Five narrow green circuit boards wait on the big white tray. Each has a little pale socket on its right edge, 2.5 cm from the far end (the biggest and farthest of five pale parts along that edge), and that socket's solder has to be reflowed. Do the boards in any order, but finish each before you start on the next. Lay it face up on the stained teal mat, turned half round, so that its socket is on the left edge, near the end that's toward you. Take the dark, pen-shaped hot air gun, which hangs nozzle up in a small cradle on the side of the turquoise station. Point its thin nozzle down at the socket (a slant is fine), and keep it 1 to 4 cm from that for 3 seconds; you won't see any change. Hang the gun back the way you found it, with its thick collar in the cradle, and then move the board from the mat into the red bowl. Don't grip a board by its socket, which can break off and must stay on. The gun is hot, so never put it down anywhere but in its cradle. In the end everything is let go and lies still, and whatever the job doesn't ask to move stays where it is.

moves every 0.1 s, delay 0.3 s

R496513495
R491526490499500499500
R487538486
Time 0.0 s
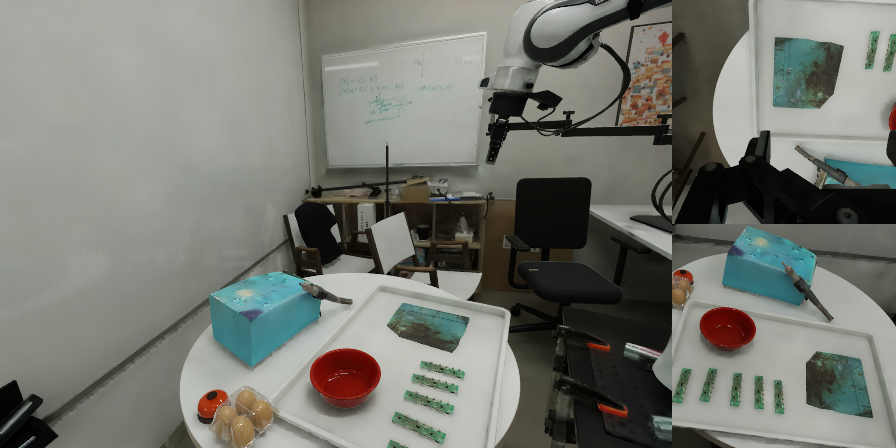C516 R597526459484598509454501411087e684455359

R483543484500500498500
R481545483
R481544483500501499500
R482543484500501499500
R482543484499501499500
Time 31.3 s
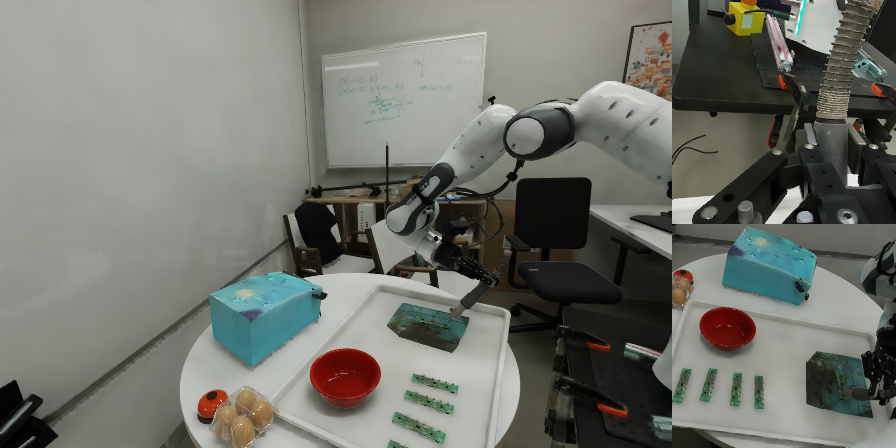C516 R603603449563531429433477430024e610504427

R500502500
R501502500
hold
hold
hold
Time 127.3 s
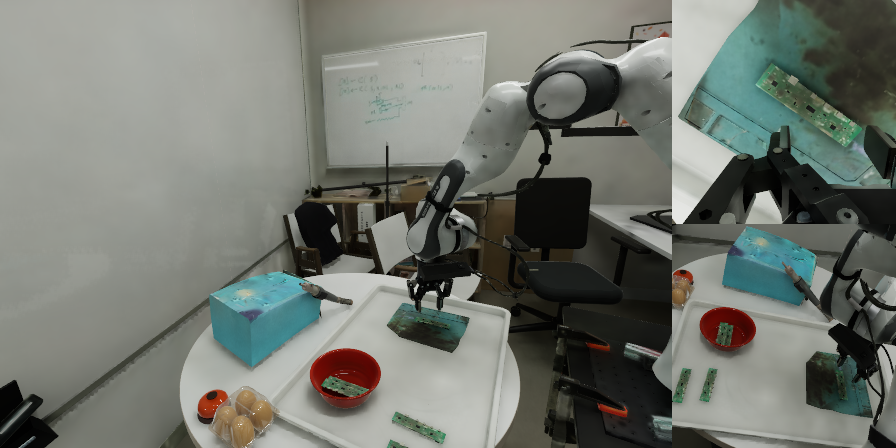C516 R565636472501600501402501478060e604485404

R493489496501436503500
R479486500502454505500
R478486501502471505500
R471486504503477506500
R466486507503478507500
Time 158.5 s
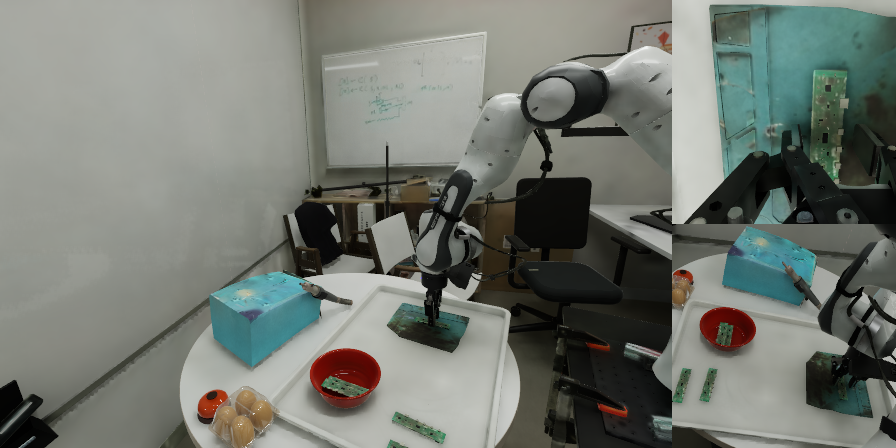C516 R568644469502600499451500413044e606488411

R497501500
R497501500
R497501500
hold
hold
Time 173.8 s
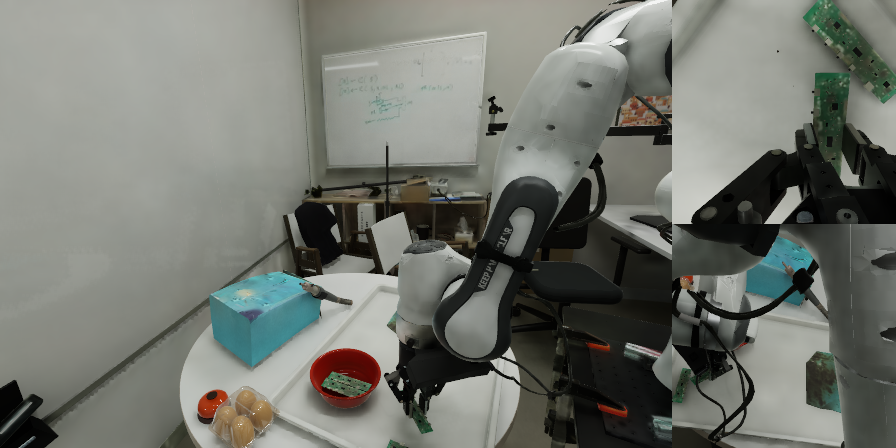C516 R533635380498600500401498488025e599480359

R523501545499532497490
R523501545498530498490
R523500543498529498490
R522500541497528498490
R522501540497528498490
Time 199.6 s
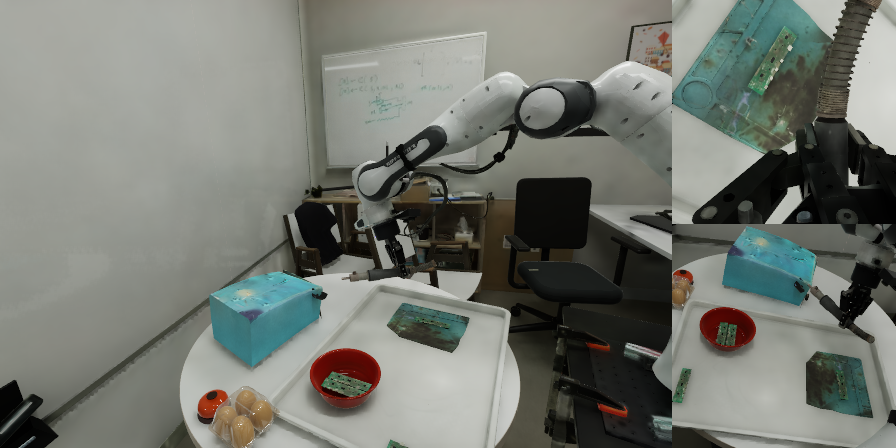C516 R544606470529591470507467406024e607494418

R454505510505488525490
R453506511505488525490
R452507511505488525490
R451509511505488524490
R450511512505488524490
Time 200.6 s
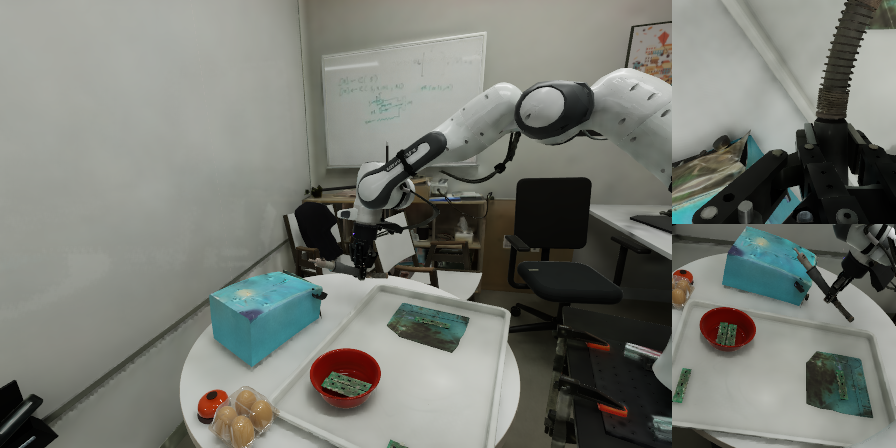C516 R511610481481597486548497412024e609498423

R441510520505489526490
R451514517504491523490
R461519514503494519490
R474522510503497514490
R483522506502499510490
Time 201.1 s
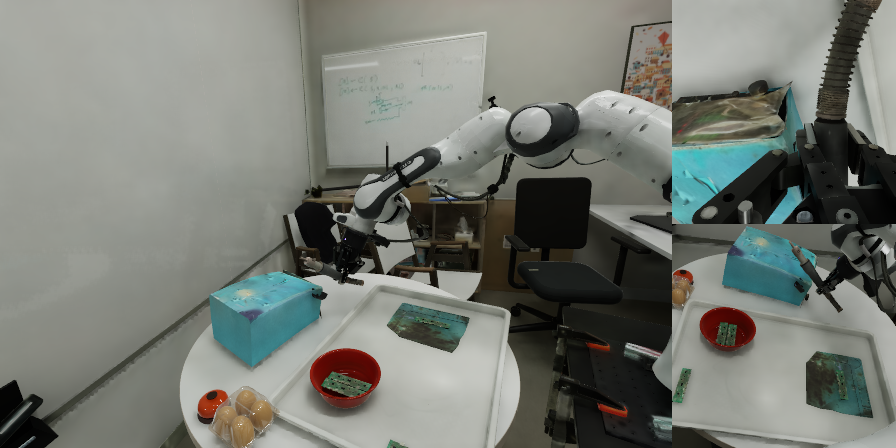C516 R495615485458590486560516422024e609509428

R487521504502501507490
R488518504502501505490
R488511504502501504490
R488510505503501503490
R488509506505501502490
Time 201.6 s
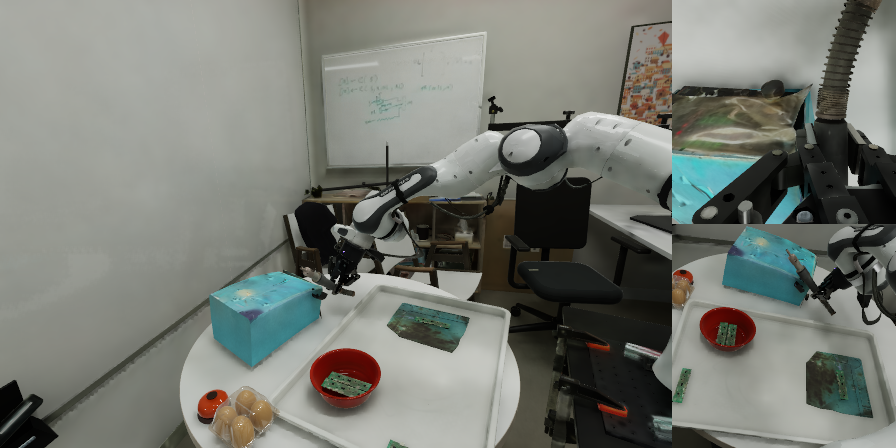C516 R491624487450586486562524425024e609520431

R489509506505501502490
R491510506506501501490
R492510507506501500490
R493510507506501500490
R494510506506501500490
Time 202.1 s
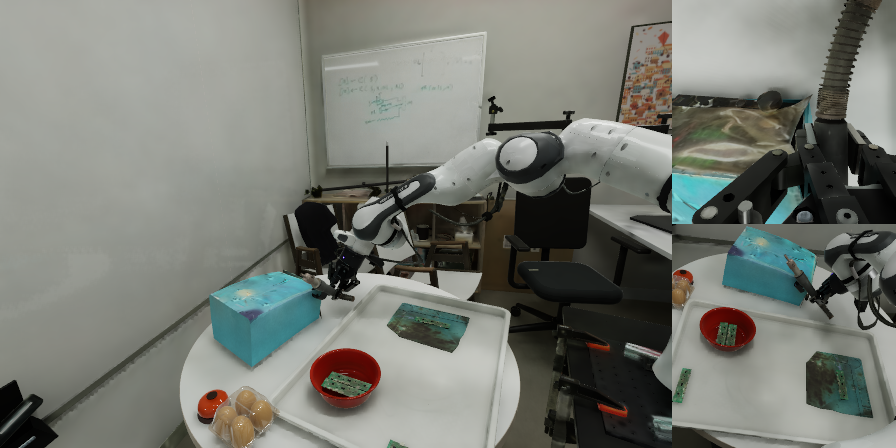C516 R490629487450586487562525425024e607524431

R495511505505501500490
R495512505504500500490
R496511503504500500490
R496510502503500500490
R496507502503500500490
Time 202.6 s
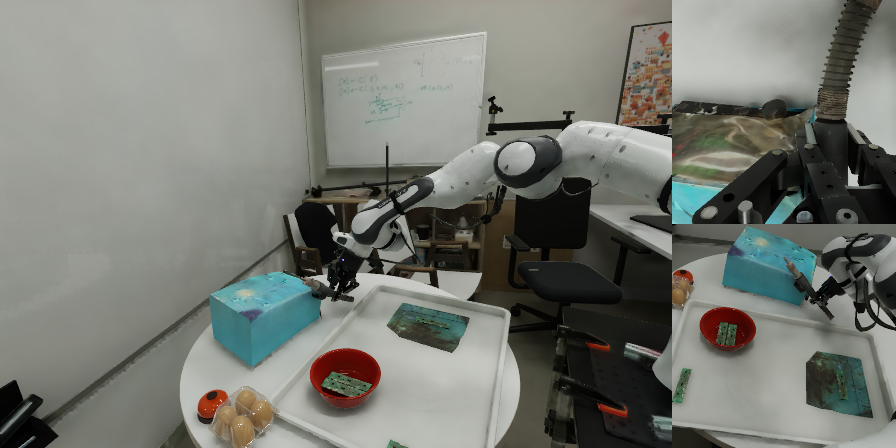C516 R490631489450586490561527426024e606526430

R496506501503500500490
R496505501503500500490
R496505501503500500490
R496504501
R497503501
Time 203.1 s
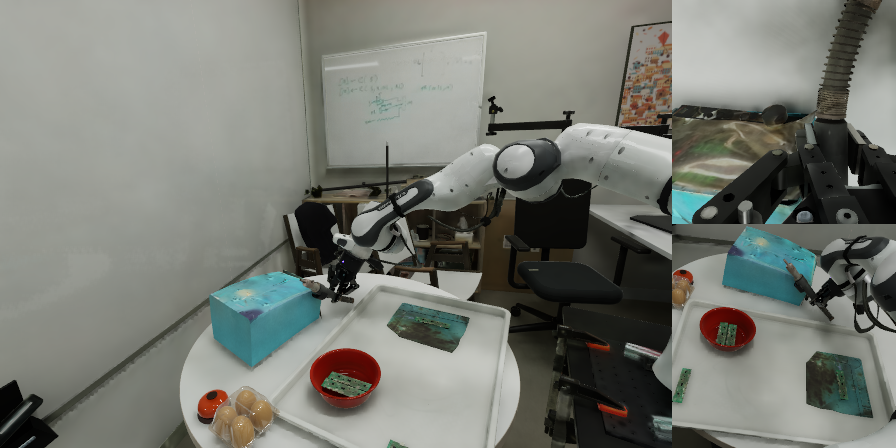C516 R490632489450586491561527426024e606527430

R498501501
R498499502
R499498502
R499498502
R499498501
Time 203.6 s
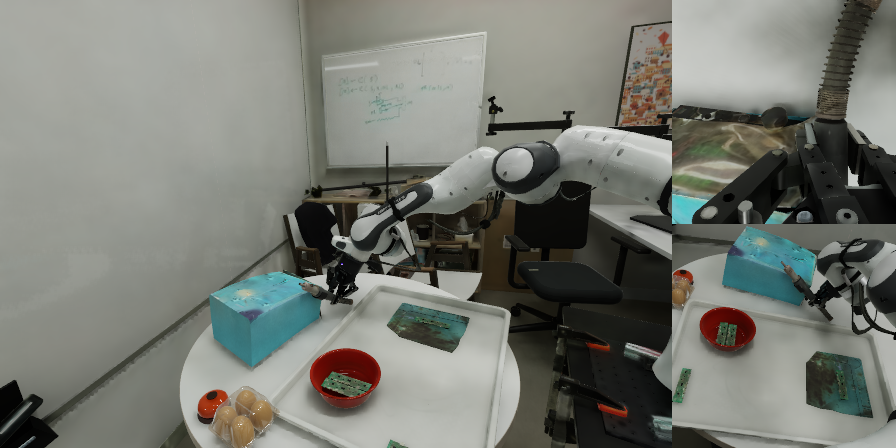C516 R489634489451587492562529427024e605528430

R499498501
R500498501
hold
hold
hold
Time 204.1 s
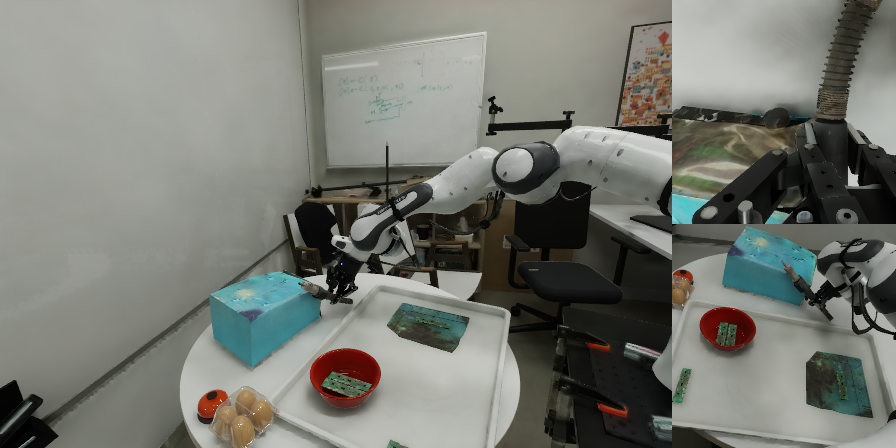C516 R489633490450587493561529427024e605529430

hold
R500499500500500500520
R500499500500500500520
R500499500500500500520
R501500499500500500512
R501500498
R501501498
R507490499
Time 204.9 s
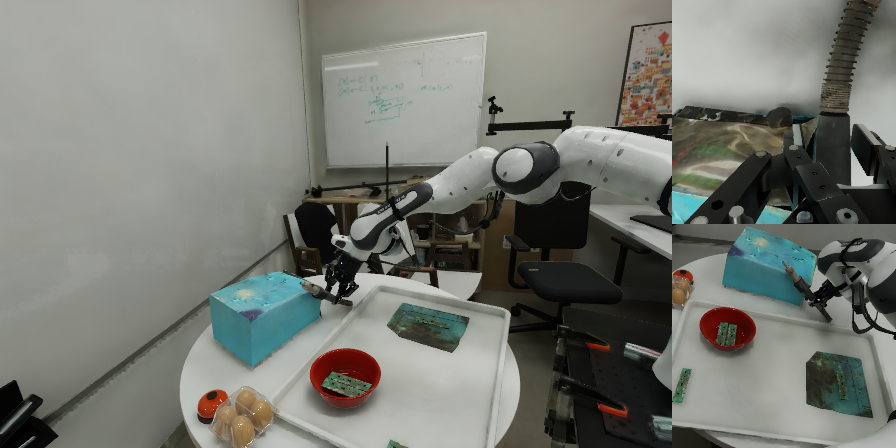C516 R489633490450586493561529427043e605529430

R514479500
R525470499499502498500
R535464496498504497500
R546471490496510494500
R554480483494514492500
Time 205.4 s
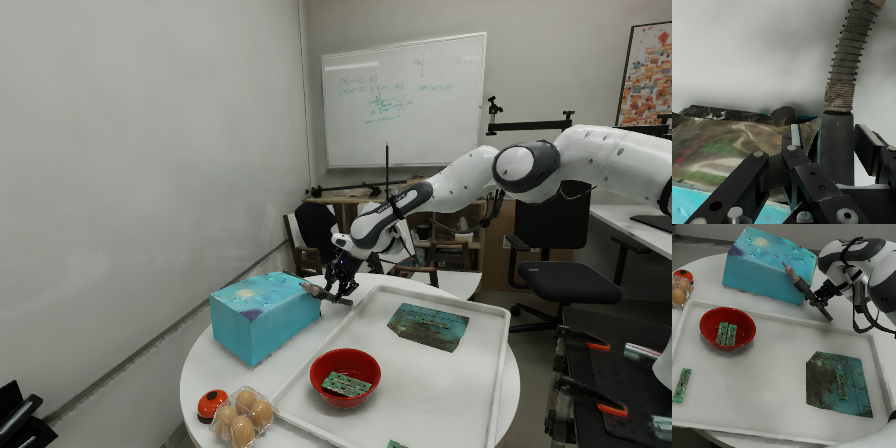C516 R489631491450586494560530426044e606526430

R560493478494519491500
R563500476493521490500
R564503475493523489500
R563503475494523488500
R561501475494523489500
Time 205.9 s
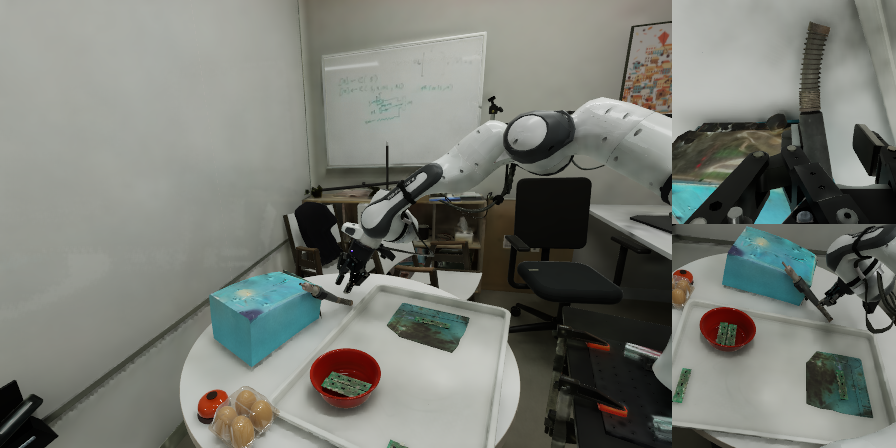C516 R503624490455589499547523415044e611509430

R560500475494524489500
R559500476494524490500
R559500477494524490500
R559500476495524490500
R558501476495524490500
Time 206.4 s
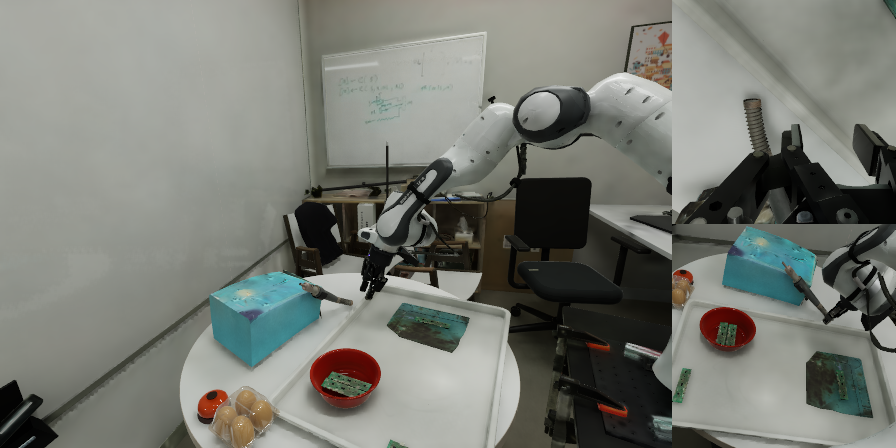C516 R519628486466594503525513404044e611498425

R557501475494524490500
R556501475494524490500
R556501476494524490500
R556501475493524490500
R542499478494517493500
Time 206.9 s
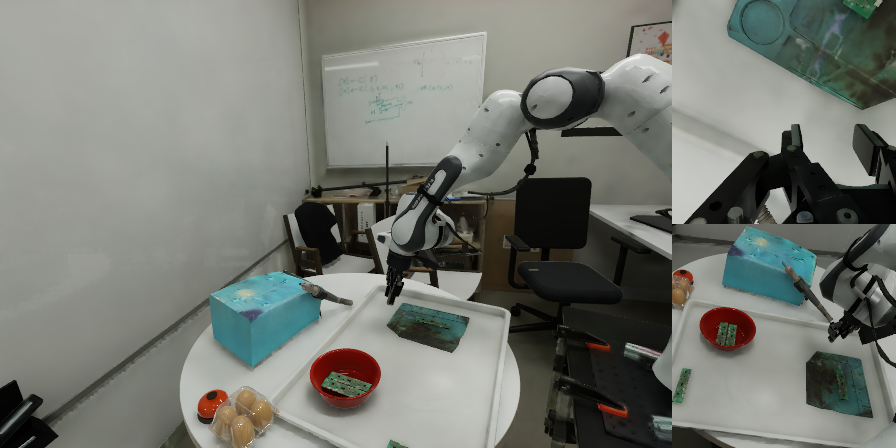C516 R538631481480598506496506400044e610490417

R539499478494515494500
R536499478494514494500
R536500479494514494500
R528498481494511496500
R525498481494509496500
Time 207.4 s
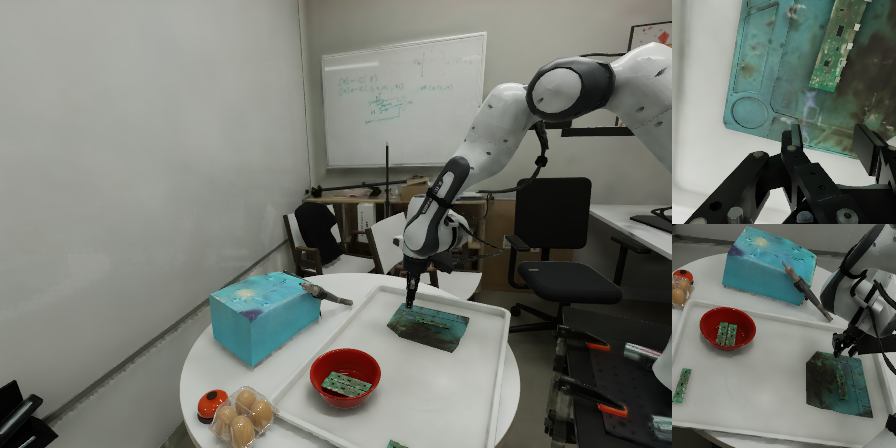C516 R552633477490599507472504404044e609486412

R522498482494508497500
R522498482495508497500
R520498483495507497500
R519497483495506497500
R517497483495506497500
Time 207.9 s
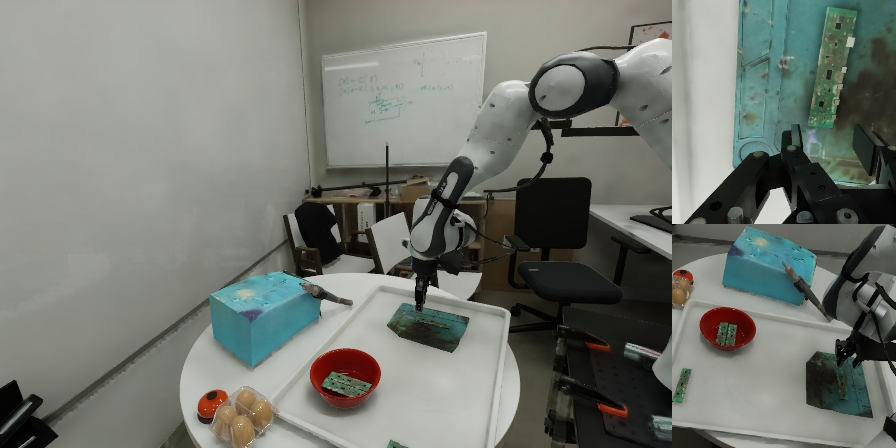C516 R560634475496600504460502408044e609484410

R517497484495506498500
R516497484496505498500
R513497485496504498500
R511496485496502499500
R508496485496502499500
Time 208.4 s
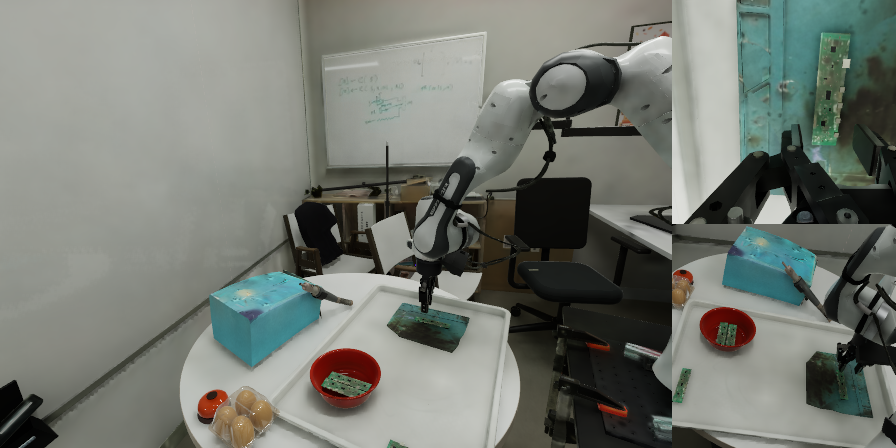C516 R564635474499600503453502412044e609483409

R508496486496501499500
R508496486496501499500
R508496487496501499500
R506496489497501500500
R504497493
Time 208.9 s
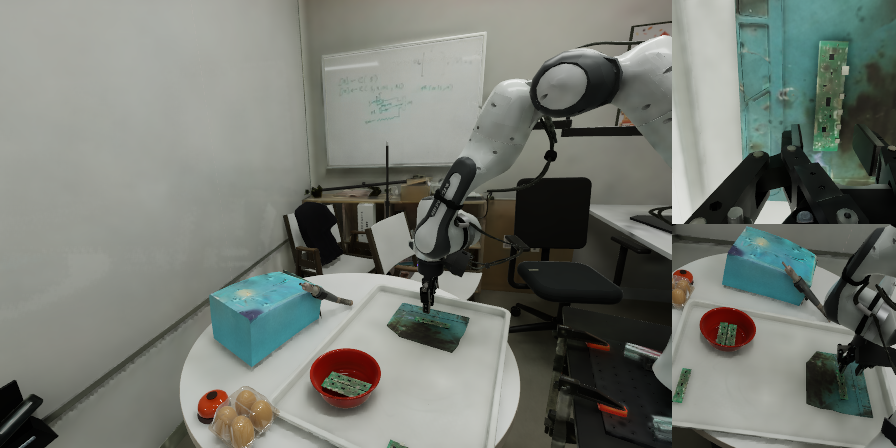C516 R565635473500600502452502413044e609483409

R503498496
hold
hold
R499501501
R499501501
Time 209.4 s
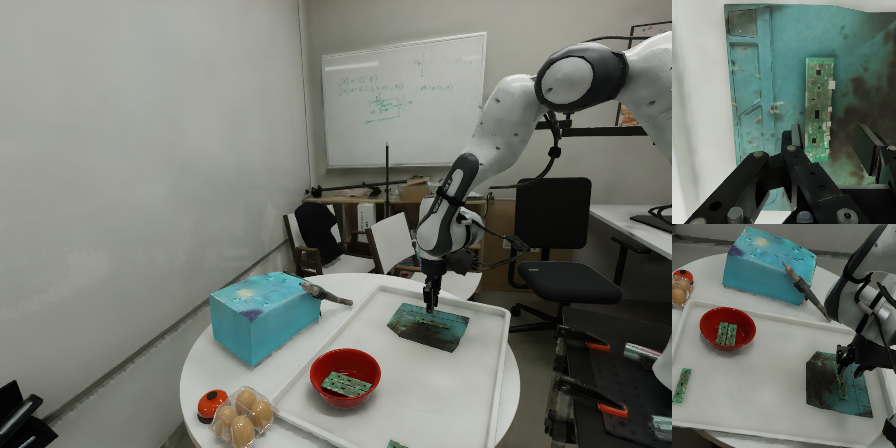C516 R567633470500600500450500413044e610481408

R499501501
R499501501
R499501501
R499501501
R499501502
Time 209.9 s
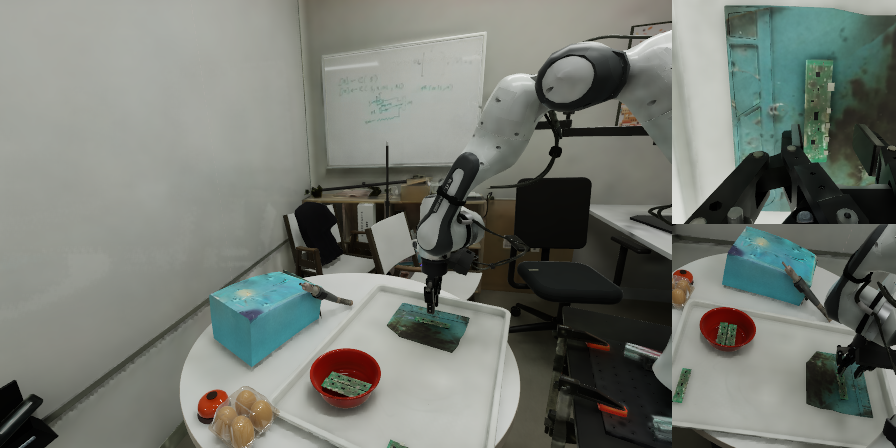C516 R567633469500600500451500413044e610481408

R499501502
R499510501
R500518501
R500519501
R499523502
R498523504
R496522505
R495520506
R494519507
R494518507
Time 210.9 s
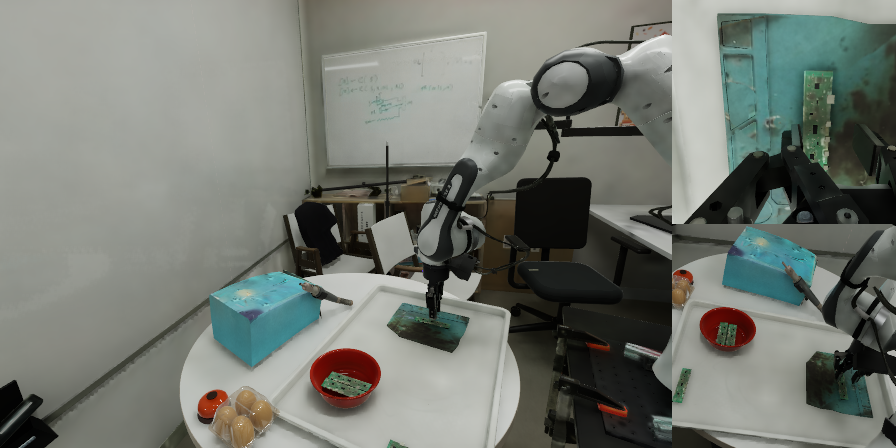C516 R569638468501600499451499413044e609483409

R495517507
R495516507
R495515506
R494512506
R494510506
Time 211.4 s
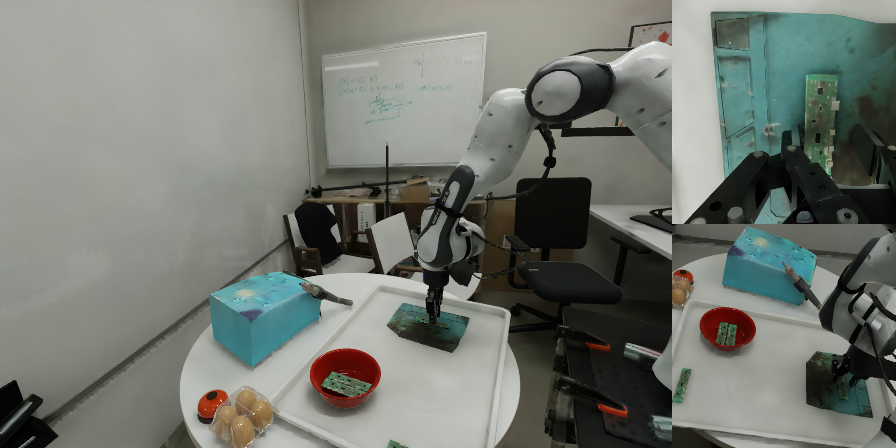C516 R569642468501600499451499413044e607486410

R494509506
R495508506
R495508506
R496507505
R498506503
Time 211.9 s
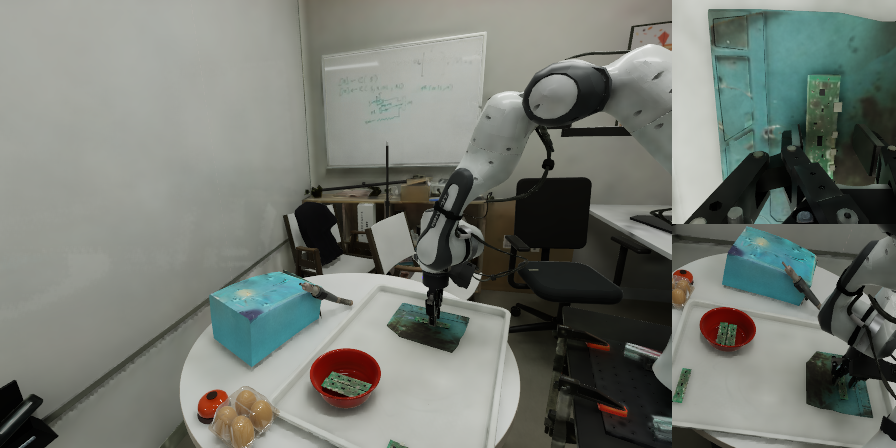C516 R568643468501600499451499413044e607487411

R499503502
hold
hold
R500498499
R500498499
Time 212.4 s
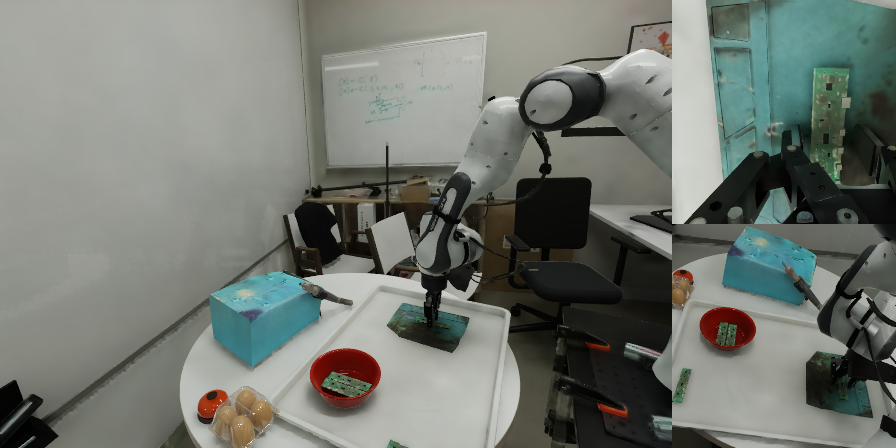C516 R568645470500600500451500413044e606489412

R500498499
R501498499
R501498499
R501498499
R501498499
R501498499
R501498499500499500460
R501498499500499500460
R501498499500500500460
R501498499500500500469
R501497499500500500475
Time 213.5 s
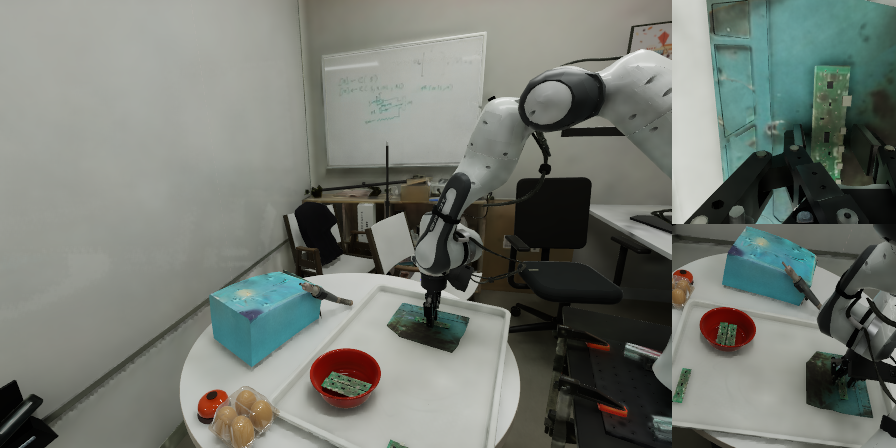C516 R567645470500600500451500413036e606489413

R501495499500500500475
R497484494500500500475
R493474490
R489464485
R488457480
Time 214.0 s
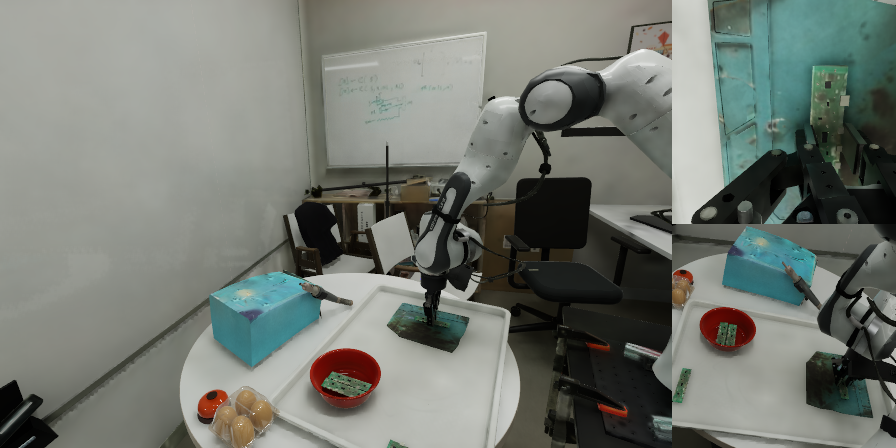C516 R567645470500600500451500413025e606489412

R486457476
R485459474499501497490
R482469470499501496490
R480477469500501496490
R478487467500501496490
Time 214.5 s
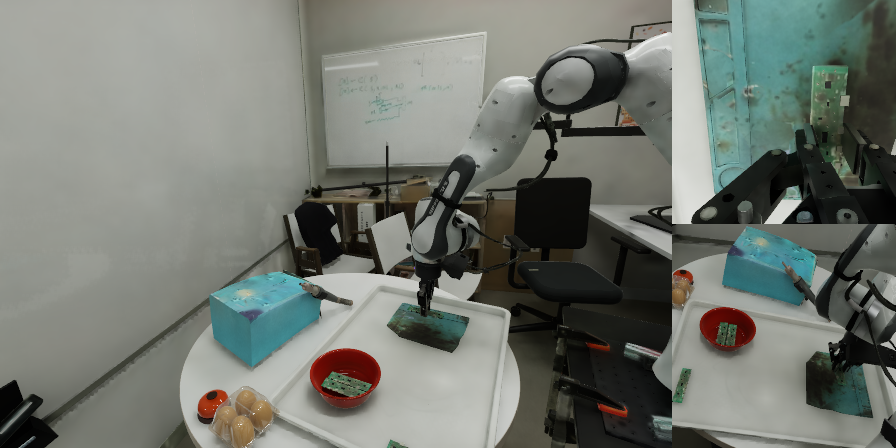C516 R560633466497600500452499412025e608482406

R476495467500502496490
R475499468501502496490
R474500470501501496490
R472500472501501497490
R470500474501501497490
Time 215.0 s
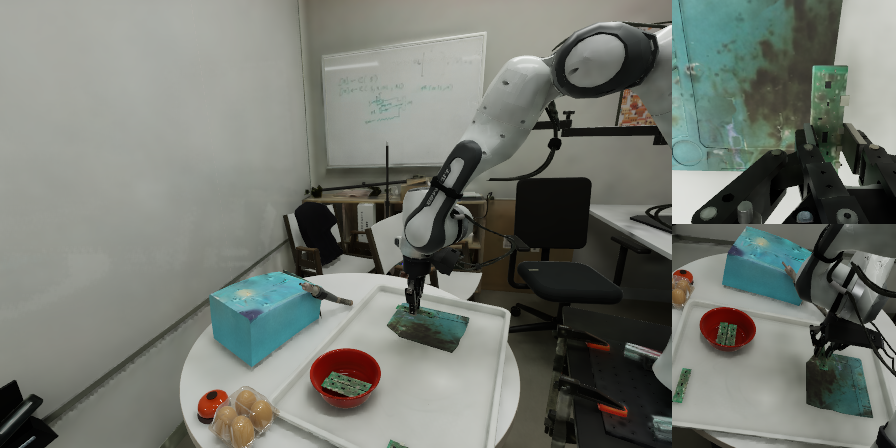C516 R549625453497600499452498412025e608477398

R468501474501502497490
R466502474501502497490
R465505474501501496490
R465507474501501496490
R464509474501501496490
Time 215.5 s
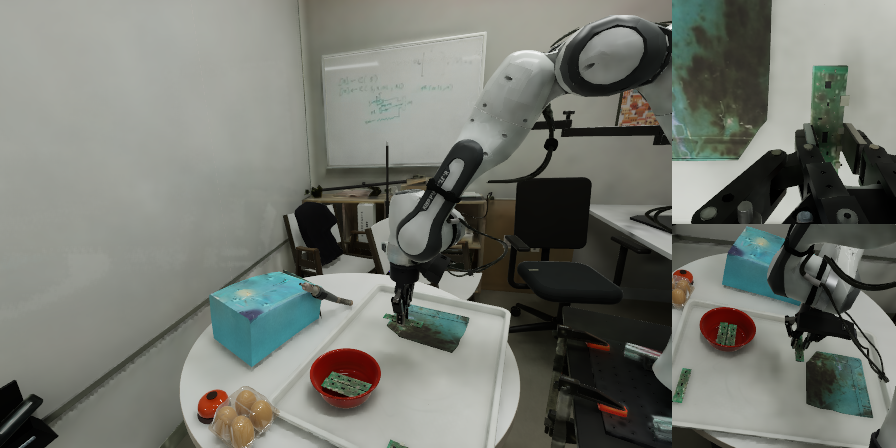C516 R537624440497600499452497412025e605477391

R464510474502501496490
R463510474502501497490
R463510474502501497490
R463510474502501497490
R462509475502501496490
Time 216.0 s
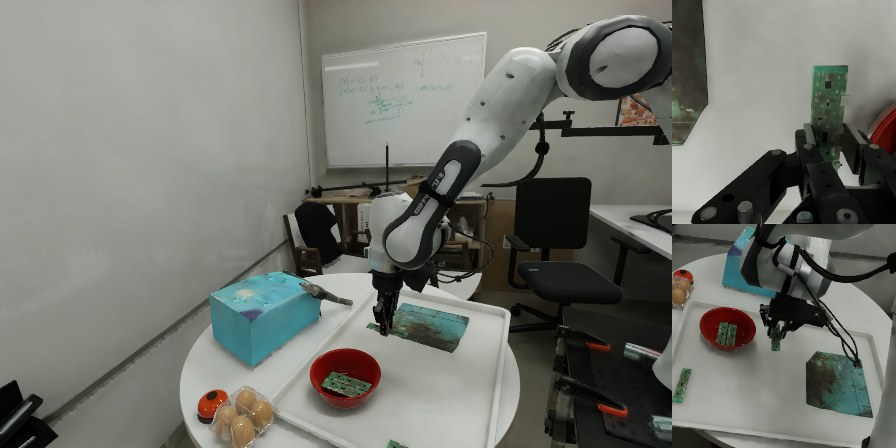C516 R525623428497600498452497412025e601479386

R462509475502502496490
R461510474502502496490
R461510474502501497490
R462511474502501497490
R463516476502501497490
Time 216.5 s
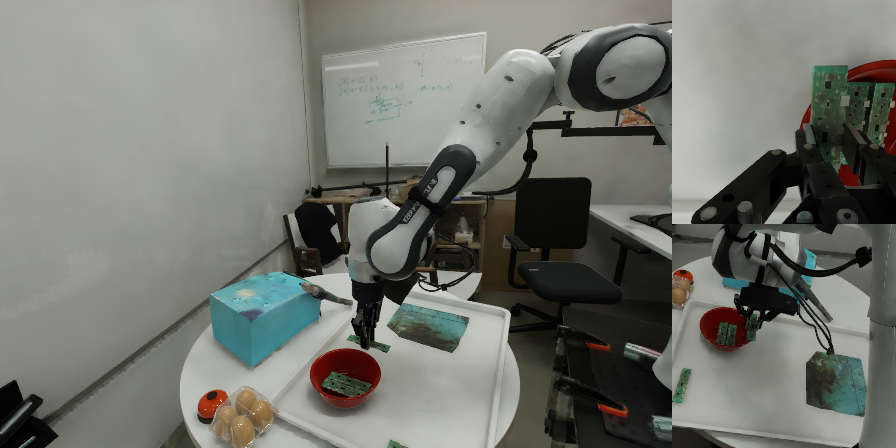C516 R512623416497600498452497412025e597483381

R466520478503501496490
R475520487503501496490
R483526494503501497490
R490530500503501497490
R494530503503501497490
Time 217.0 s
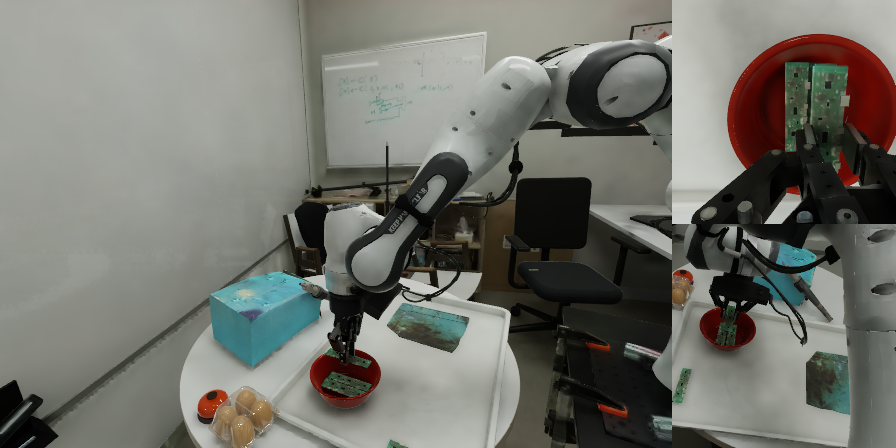C516 R500624404497600497452496412025e592488377

R495529504503502498490
R494526504503502498490
R494523504503501499490
R494520504
R494517504
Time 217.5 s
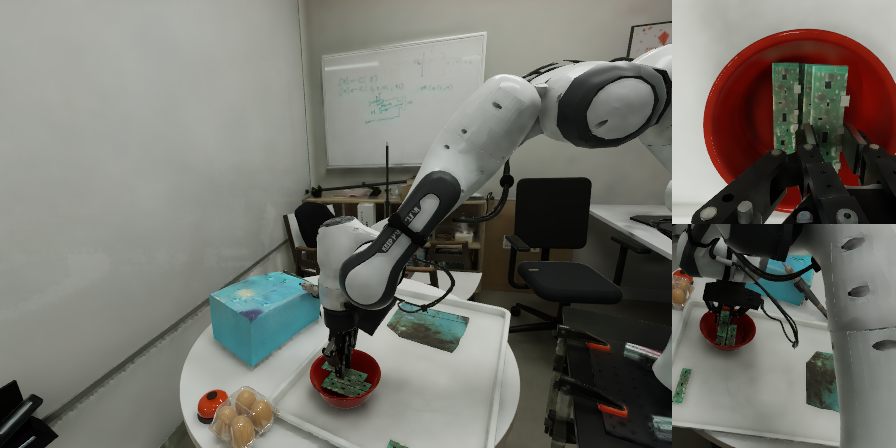C516 R498631402499600498452498412025e589494376

R495517503
R497517503
R498517503
R497515503
R497512503
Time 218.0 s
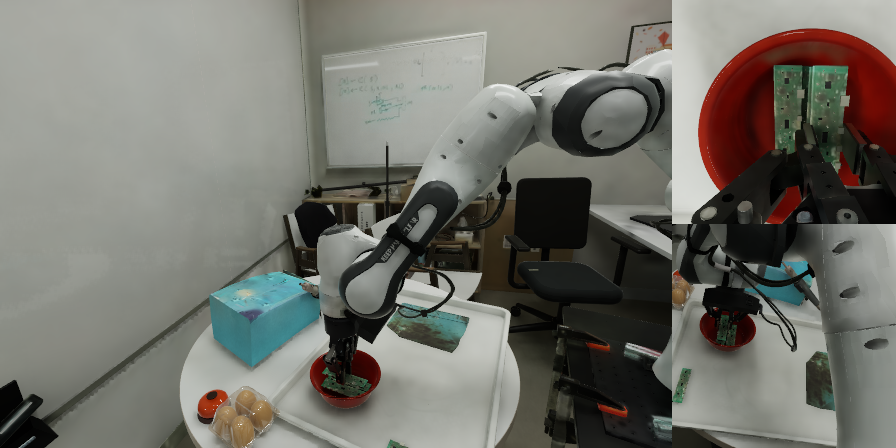C516 R498634403500600498452498412025e587496376

R496510503
R496510503
R496509503
R496509503
R496507502
R497504502
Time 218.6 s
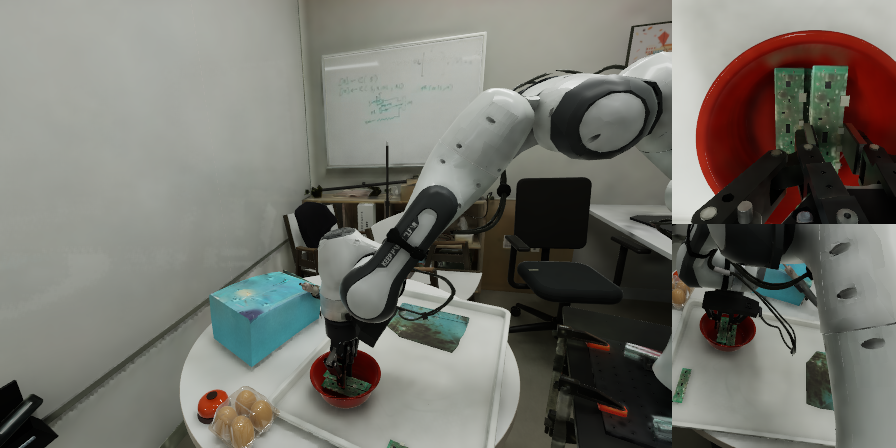C516 R498636403500600499452499413025e587498376

R498501501
hold
hold
R501498500
R502499499
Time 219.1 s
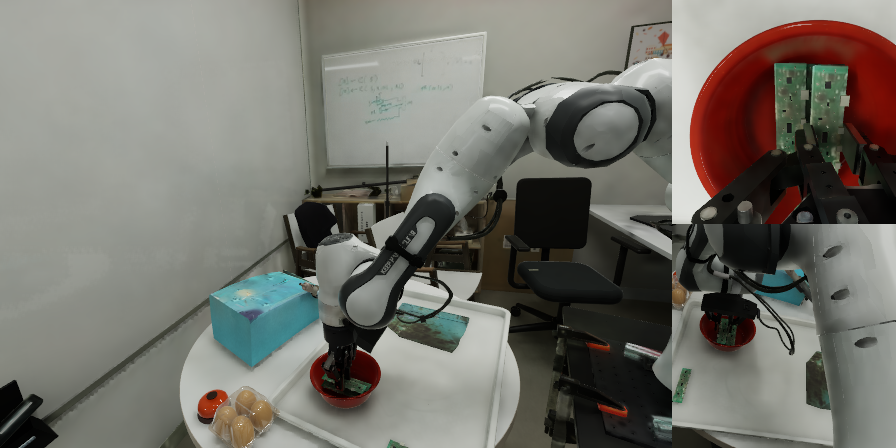C516 R497639404500600500451500413025e586500376

R502499499
R502499499
R502499499
R502499499
R502499500
R502499500499500499514
R502499500499500499513
R502499499499500499513
R502498499500500499506
R502498499
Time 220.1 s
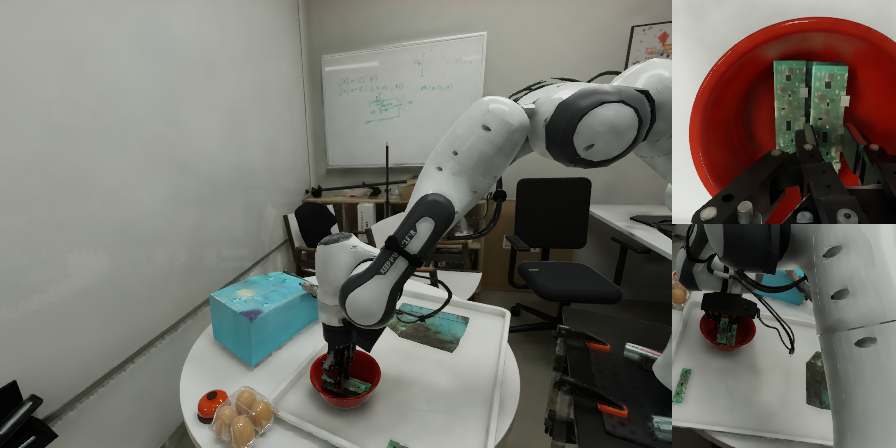C516 R497638404500600500451500413032e586500376

R501497499
R501484499
R501472499
R506463493
R513458487
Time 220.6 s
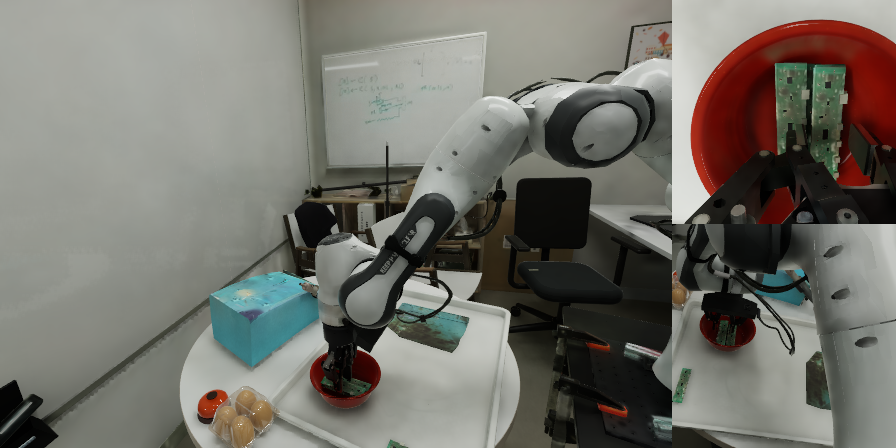C516 R497638404500600500451500413038e586499377

R525469477500502500500
R534480469
R539491465
R539497464
R539499464502502501500
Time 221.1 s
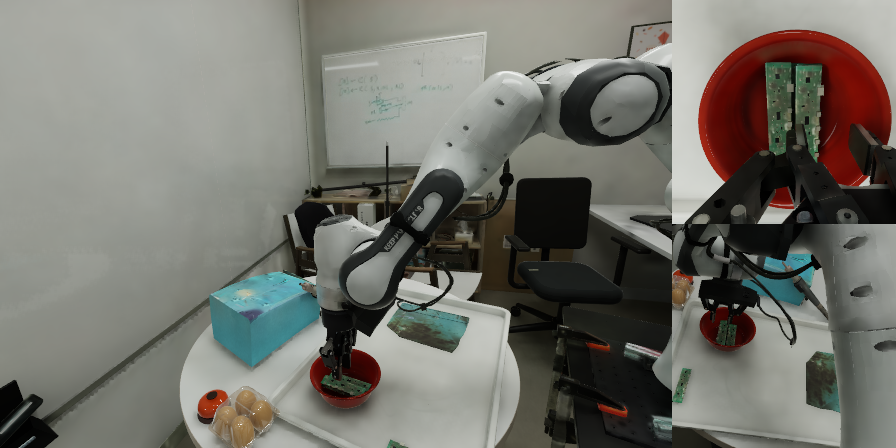C516 R498628400500600499451499413038e589492375

R538499465502503502500
R537499466502503502500
R536500467501503502500
R535502468501502502500
R534504469501502502500
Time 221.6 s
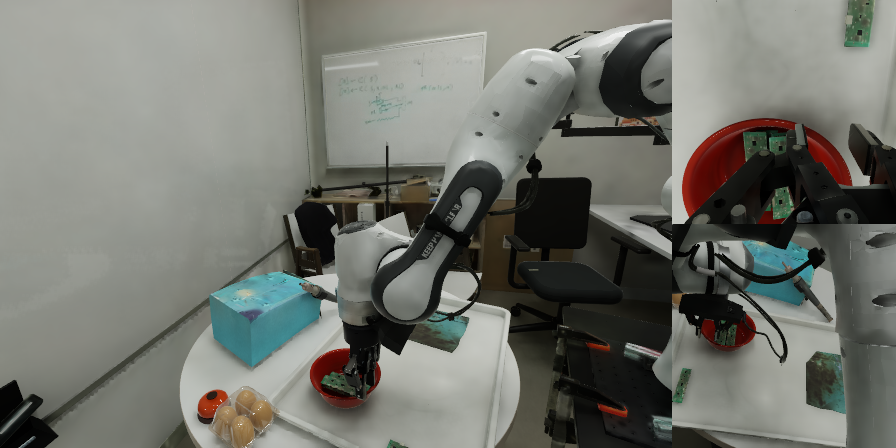C516 R510628385502600499450500413038e594485369

R525503478501502503500
R522503480500502503500
R520502483500502503500
R518502484
R515500487
